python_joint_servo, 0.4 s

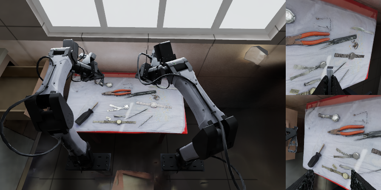R joints 22 85 85 -52 -25 34, 330 -22 267, 35 59 -72, 6 -78 -62, 43. L joints 7 100 92 -67 36 -6, 378 176 209, 26 -56 -78, 5 -80 59, 6. Camera -117 -25 856, 51 -1 -86, 0 -100 1
right.servo_j([0.376, 1.490, 1.477, -0.907, -0.436, 0.586])
right.gripper.move(0.043)
left.servo_j([0.115, 1.754, 1.607, -1.177, 0.631, -0.105])
left.gripper.move(0.006)

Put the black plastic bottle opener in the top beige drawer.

right.servo_j([0.110, 1.382, 1.615, -1.375, -0.212, 0.169])
right.gripper.move(0.044)
left.servo_j([0.305, 1.746, 1.792, -1.378, 0.136, 0.203])
left.gripper.move(0.000)
